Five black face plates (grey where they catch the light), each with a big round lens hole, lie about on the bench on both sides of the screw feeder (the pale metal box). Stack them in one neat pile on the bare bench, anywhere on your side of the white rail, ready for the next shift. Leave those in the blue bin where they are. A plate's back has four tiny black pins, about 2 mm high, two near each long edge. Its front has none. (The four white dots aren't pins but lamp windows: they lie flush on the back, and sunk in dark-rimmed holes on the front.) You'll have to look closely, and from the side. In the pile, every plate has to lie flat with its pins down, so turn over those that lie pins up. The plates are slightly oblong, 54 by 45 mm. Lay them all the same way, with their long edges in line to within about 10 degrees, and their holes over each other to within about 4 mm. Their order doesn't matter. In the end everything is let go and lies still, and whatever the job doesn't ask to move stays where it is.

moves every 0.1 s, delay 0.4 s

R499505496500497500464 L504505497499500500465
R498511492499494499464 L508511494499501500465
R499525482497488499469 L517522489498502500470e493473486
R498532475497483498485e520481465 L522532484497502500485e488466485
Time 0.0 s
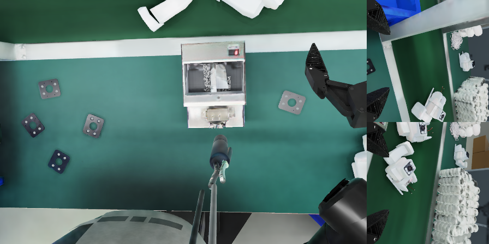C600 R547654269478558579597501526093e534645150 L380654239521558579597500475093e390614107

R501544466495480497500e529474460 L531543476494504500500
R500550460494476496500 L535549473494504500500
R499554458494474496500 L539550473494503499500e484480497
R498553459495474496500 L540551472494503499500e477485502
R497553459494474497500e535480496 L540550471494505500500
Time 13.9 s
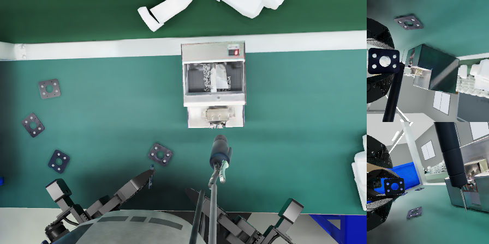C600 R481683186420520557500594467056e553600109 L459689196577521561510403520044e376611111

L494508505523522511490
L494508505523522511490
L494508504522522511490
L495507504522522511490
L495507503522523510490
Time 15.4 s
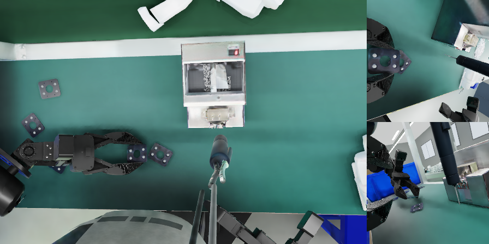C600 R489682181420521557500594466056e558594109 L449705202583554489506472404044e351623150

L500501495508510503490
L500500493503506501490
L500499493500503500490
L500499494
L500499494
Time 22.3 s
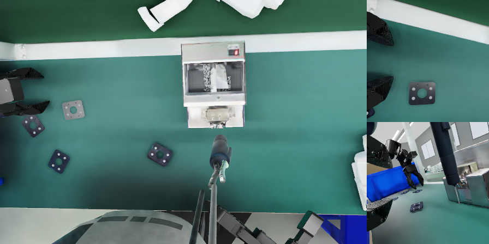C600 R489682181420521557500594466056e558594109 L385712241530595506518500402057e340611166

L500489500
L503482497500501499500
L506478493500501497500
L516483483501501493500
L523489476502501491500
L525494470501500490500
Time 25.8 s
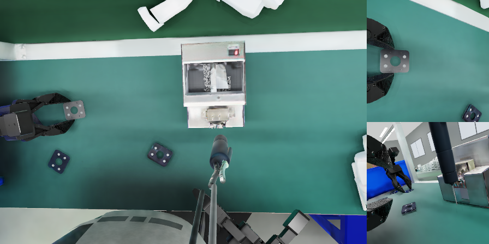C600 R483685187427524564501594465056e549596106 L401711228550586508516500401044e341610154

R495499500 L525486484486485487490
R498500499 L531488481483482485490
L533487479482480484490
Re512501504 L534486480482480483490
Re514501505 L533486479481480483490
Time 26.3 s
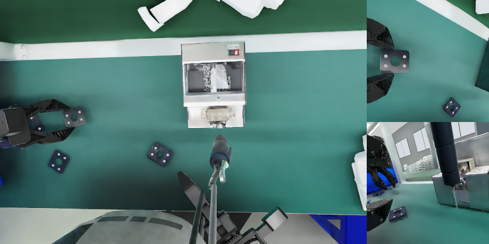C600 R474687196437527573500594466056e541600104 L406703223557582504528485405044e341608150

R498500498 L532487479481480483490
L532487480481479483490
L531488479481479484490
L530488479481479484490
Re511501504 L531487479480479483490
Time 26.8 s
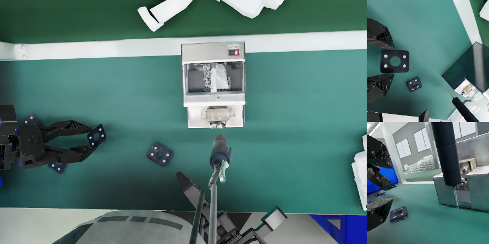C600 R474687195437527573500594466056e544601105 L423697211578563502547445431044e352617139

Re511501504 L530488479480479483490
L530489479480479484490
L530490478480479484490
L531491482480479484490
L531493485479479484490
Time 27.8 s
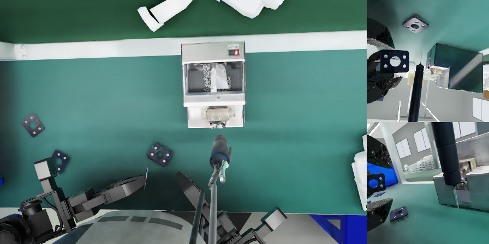C600 R474687195437527573500594466056e546601106 L456685192590521538515403519044e395620111

Le492498499
L499502499
hold
L498501501
L498501501
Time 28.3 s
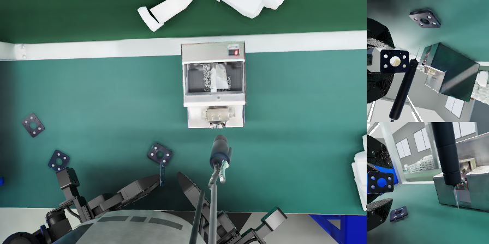C600 R474687195437527573500594466056e546601106 L464686193586517548499406534044e402619109

L498501500
hold
hold
hold
hold
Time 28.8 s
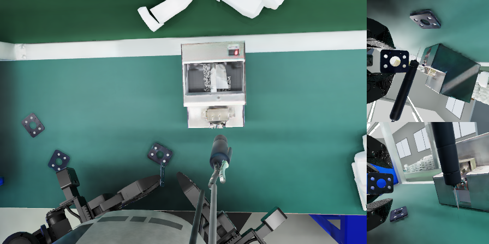C600 R474687195437527573500594466056e546601106 L464686193586517548499406534044e400619109

R493501502
R486502505
R481502506
R479502506
R482501504
R485499502e499506502
R492499501e504503503
R495499499
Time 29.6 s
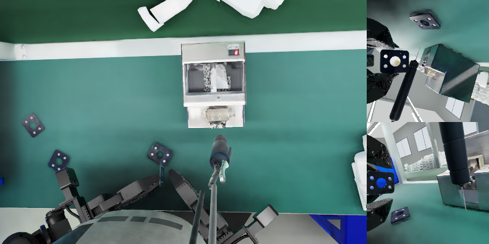C600 R469688197437527573501594466056e544603106 L464686193586517548500406534044e400619109

hold
hold
hold
hold
R500500500499500500476
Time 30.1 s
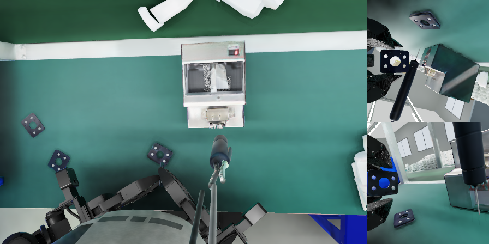C600 R464688198437527573500594466056e542606107 L464686193586517548500406534044e400619109

R500499500499500500476 L500499500
R500499500500500500481 Le484497500
R500500499500500500489 Le478497501
R500500499500500500489e508502503 L501500500500500500514
R500500500500500500489e509502504 L501500500500500500514
R506499496 L493500499500500500512e474495503
R513498493 L485499498500500500505e464492503
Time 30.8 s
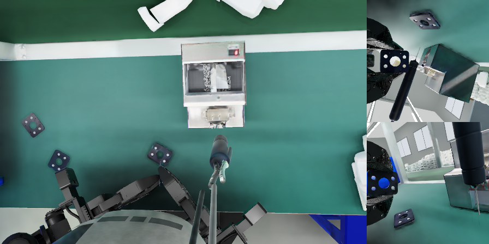C600 R464688198437527573500594465044e543605107 L464686193586517548500406534044e397618109

R513500492503497496490 L470502492499501504500
R509502495506494492490 L459501494499499506500
R506505498511489487490 L449507504499496518500
R503507500514486484490 L448511512499494527500e487462484
R502509502517484481490 L448508518500492530500e492461484
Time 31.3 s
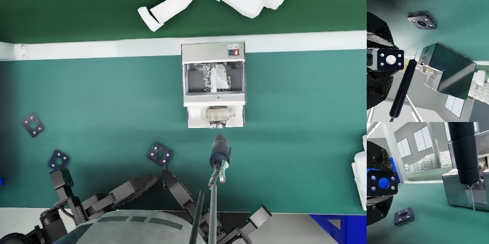C600 R467688196437527573501594466044e546604108 L459686193586517549500406533057e389615109

R501510501518483480490 L450509517500493531500
R501510501518482480490 L451508518500492531500
R501510501518482479490 L451507520500491531500
R501509501519482479490e509505508 L451506520500492530500e500483495
R500507501519482481490e508505508 L452505521501492530500e493490499
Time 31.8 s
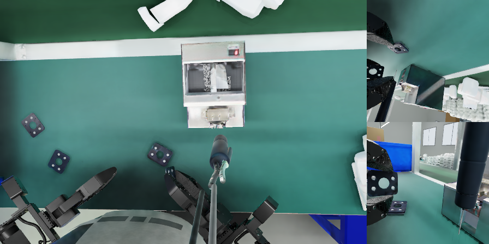C600 R468692194429530563532594492044e552606111 L434691197567550555534413537057e384602103

R501508503519483481490 L457507518500493529500
R500507503519483480490 L460507519500492528500
R498506502519482480490 L458506522501492528500e502521506
R498505501519481481490 L459506523502492528500e494527511
R498506501518481481490 L467507519501494525500
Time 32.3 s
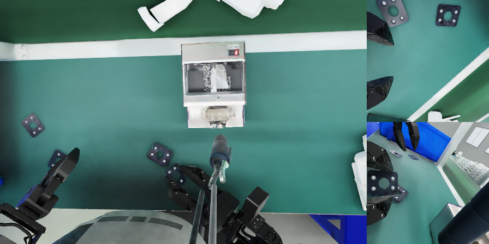C600 R469698193423540550560571536044e557608115 L405697205519578560572448545057e389595099

R497506500518482481490 L474508516501495520500
R496503500517484484490 L482505512501496514500e487521514
R495503499514485486490 L489504509501497509500e478514513
R496501499510489490490 L499502506501500503500
R495498500507492495490e501501502 L504502502
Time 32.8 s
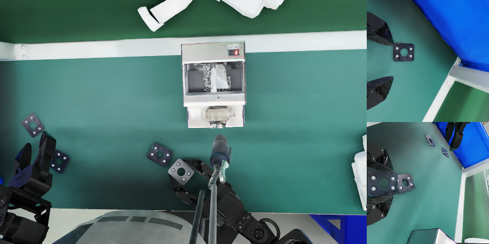C600 R471705193427555541562528573044e563610121 L380701213469575558583491555057e392606102

R495498498503496498490e500501500 L504501500e483499505
R496497499 L504501500e483499505
R495495499 L505501501
R496496499 L505501500
R496496498 L503500500
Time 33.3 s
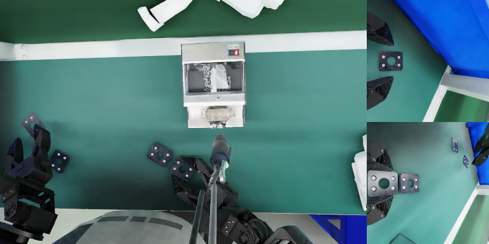C600 R471708193432563538549501587044e565611124 L375702216458570557581501558057e389611106

R496496498
R497497499
R498498500
hold
hold
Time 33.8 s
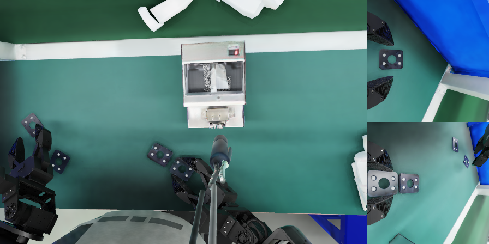C600 R470707193432563538549500587044e565611124 L376702216459570558582500558057e386611107

hold
R494500504 L498507500
R488500508 L497514501
R478500514 L497517502
R471500518 L497517503500499500500e491511511
R471498519 L498515502e489510511
R475499517 L500513502
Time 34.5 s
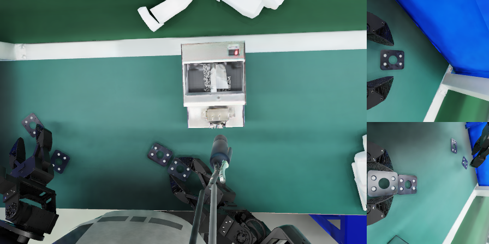C600 R468707194431562538549501587044e564613125 L375704216459571558581500558057e385612108

R486502510 L501508501
R494505504 L500502502
R499506500500501500506 Le492501504
R499504501 Le491500504
R500502500
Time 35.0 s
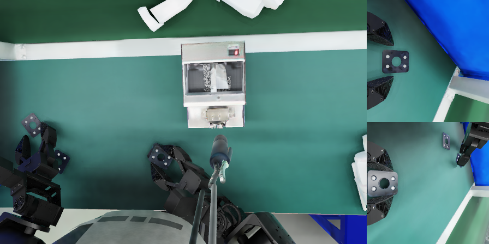C600 R457707201431562538549500587044e556622126 L374711216458571557581500559057e382616111

hold
hold
hold
hold
hold
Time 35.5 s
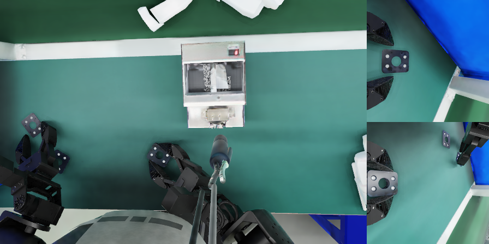C600 R456709202431562539549500587044e555623126 L374711217458571557581500559057e381616112

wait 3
R500501500500500500514 L500500500500500500476
R500501500500500500505 L500500500500500500476
R504497498500500500510 L501501499500500500482
R507492497499501501506 L501502499500500500490
R509494495495504505505 L501494499500500500490
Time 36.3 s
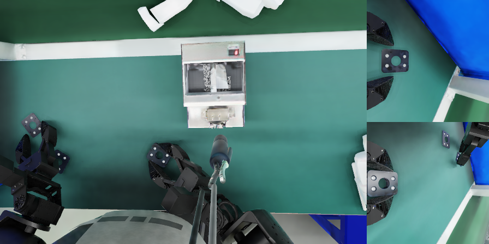C600 R456709202431562539550500587044e555623126 L374711217459571557581500559057e380616112

R510498494492507509500 L501487499499500500490e492492498
R515502490488511513500 L508479497500501496490e490484494
R519502488485514516500 L516475496502502492490
R522503487483516518500 L533479488503502483490
R522502488483517519500 L546484483503503476490
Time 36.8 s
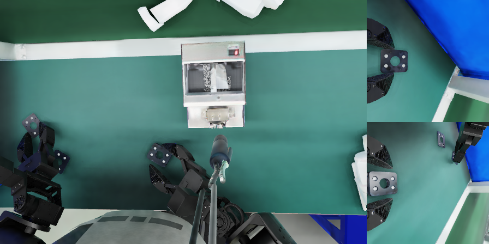C600 R458706201430559539553507584056e556620124 L375710217458571557581500559044e380615111

R518498489482517519500 L552486478503503474490
R514492492482517519500 L554485478504503473490
R509484496483517520500 L557486477503504472490
R506481498483517520500 L556486477503504472490e499473493
R503479498482517520500e487485484 L556486478503504472490e501480494
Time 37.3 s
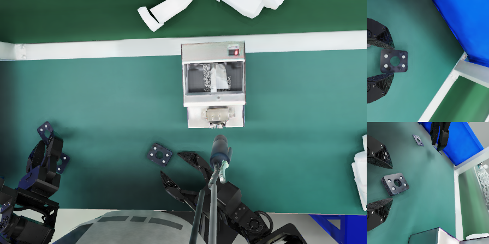C600 R466705196423546544564548560056e555615118 L391701212483577562579474555044e376602106

R502478499483517520500e486484484 L555487477503503472490
R503477500483518520500 L556487477503504472490
R504478499483517520500 L557488475503504472490
R504480499483517521500 L557489477503504472490
R504483499483517521500 L558489479503505471490
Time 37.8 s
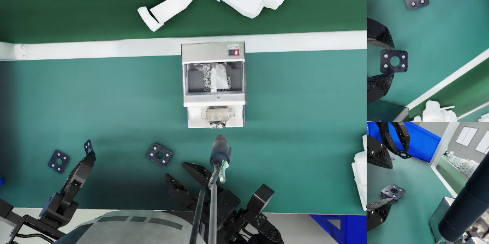C600 R470696195424534555552583519056e551608112 L422693202527569568557432546044e375590103

R505491499485514518500 L552493489503504475490
R506498499487512515500 L546498497503503478490e514537507
R507504500491509510500 L534500504503502484490e515532506
R505506499493506507500 L522503506502501490490
R502504499497503504500 L510502505501501496490
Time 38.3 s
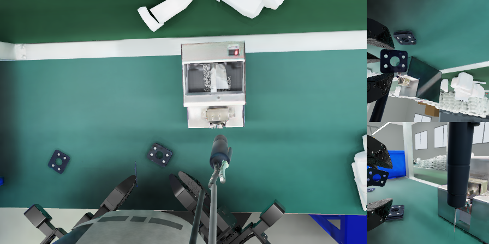C600 R472686196432527569517596479056e546601106 L451686192561540568518409538044e373595105

L503501502
hold
hold
hold
R493501502
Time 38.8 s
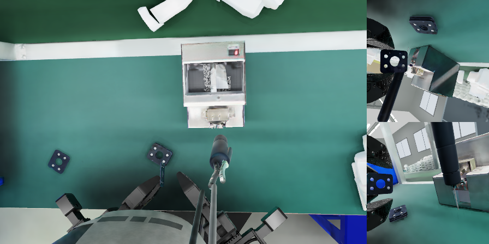C600 R474687196437527573500594466056e544601105 L464686193570524567500406534044e377607108

R486502504
R481502505
R480503506
R483502504e500508504
R486500502e505506504
R491500498
